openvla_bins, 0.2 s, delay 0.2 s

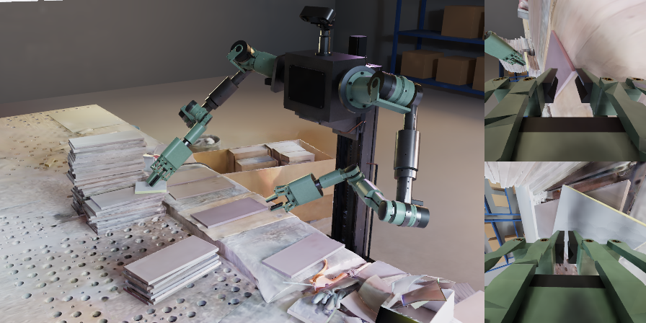R -354 78 2036, -64 74 -19, 52 60 61, 5. L 113 159 1978, -83 38 41, 50 84 21, 26. Camera 908, 0 -94 -34

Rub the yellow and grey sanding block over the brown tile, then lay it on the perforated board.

132 128 131 129 128 126 17 122 119 118 129 130 125 94
